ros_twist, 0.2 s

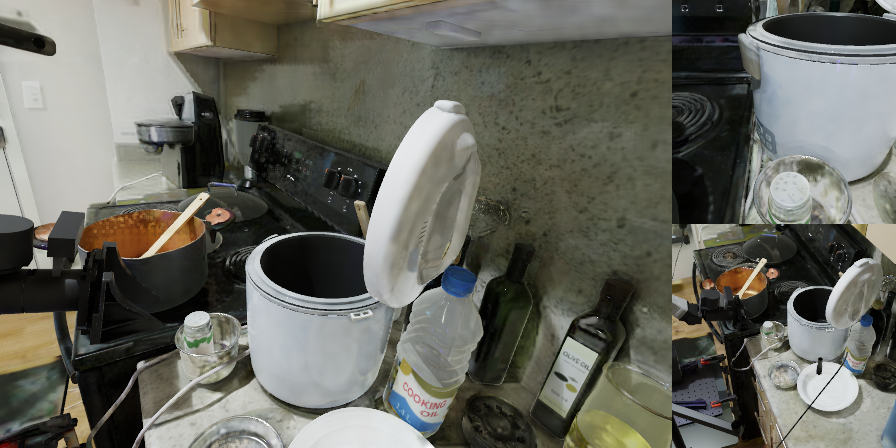R 395 -46 81, 97 -9 -21, -9 -100 0, 66. Camera 371 -536 433, 55 74 -38, 82 -56 10

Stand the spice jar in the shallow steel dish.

twist: {linear: {x: 0.000, y: -0.001, z: 0.002}, angular: {x: 0.00, y: 0.00, z: 0.00}}
gripper: {position: 0.066}
